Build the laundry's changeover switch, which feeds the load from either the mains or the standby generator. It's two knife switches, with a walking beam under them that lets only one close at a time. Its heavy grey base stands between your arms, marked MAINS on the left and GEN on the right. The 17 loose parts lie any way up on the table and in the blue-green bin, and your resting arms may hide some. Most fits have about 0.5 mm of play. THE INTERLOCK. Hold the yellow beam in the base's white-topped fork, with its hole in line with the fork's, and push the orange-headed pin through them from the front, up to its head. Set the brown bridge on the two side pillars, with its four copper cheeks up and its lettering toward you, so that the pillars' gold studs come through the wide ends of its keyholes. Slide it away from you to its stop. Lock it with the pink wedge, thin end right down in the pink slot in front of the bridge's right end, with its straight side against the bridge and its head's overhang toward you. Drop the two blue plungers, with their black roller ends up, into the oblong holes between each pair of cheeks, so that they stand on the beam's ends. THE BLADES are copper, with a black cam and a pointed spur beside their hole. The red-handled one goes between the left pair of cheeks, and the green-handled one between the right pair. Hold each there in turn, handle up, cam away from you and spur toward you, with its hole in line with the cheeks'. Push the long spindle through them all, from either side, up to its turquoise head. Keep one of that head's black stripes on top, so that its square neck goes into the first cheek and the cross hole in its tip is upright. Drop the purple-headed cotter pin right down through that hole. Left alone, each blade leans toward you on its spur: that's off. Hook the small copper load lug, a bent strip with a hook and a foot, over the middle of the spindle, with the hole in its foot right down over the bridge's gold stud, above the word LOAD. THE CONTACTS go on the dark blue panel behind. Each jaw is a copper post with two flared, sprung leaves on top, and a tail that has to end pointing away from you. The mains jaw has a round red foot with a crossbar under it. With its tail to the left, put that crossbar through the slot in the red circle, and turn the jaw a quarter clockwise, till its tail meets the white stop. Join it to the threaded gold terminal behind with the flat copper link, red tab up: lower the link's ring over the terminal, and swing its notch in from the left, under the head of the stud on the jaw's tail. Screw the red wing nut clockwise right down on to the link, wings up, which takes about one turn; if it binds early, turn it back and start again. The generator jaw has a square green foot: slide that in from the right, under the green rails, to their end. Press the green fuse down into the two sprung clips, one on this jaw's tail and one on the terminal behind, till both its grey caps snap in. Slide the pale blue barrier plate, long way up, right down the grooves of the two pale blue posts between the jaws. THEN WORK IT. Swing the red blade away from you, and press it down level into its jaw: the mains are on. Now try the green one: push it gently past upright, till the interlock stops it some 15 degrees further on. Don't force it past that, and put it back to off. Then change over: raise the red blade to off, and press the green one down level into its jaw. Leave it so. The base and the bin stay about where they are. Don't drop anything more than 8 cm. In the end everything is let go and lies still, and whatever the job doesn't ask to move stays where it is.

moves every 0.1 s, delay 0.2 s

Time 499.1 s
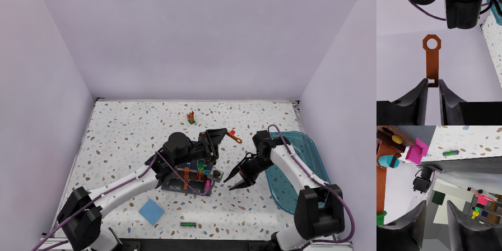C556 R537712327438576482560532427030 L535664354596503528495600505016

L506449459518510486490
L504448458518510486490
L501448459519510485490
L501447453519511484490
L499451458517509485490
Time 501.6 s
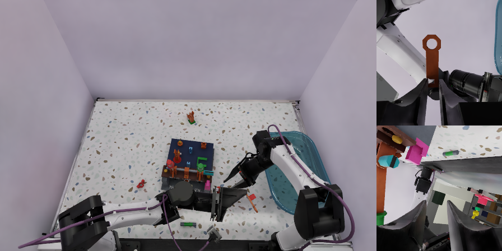C556 R537712327438576482560532427030 L544680307599496486507596528016

L483509510504494500490
L482516510504493502490
L485508509505494500490
L484508509504494501490
L483511511504494502490
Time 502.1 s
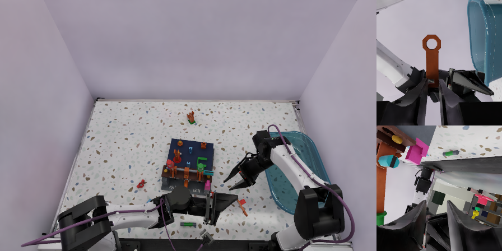C556 R537712327438576482560532427030 L539694308599507490495597525016

L480519513503493504490
L484512512503494502490
L484510519502492502490
L485508525501490502490
L484510529501489504490
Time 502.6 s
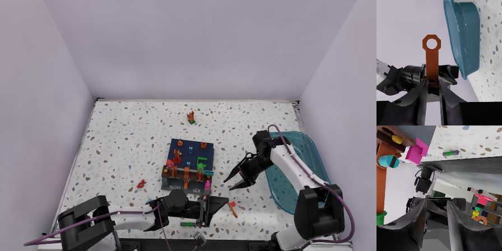C556 R537712327438576482560532427030 L534705310598517495485596523016

L485511528500490504490
L488509524500492504490
L490508521500493503490
L493506518501494502490
L495502514501495501490
